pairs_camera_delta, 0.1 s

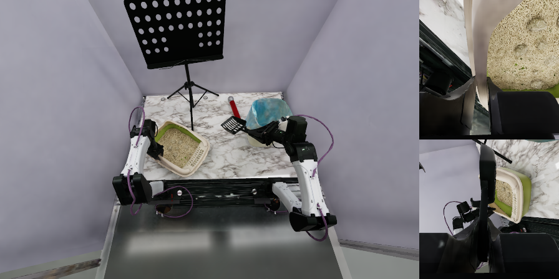R 205 -35 742, -61 -36 71, 32 70 63, 12. L -288 98 889, -15 43 89, 54 -72 44, 16. Camera 961, -2 -47 -88

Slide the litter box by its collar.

R: position x=+0 y=+0 z=+0 grip=-12 | L: position x=+42 y=+12 z=-6 rotation rx=+0.6 ry=+3.6 rz=-2.5 grip=-16
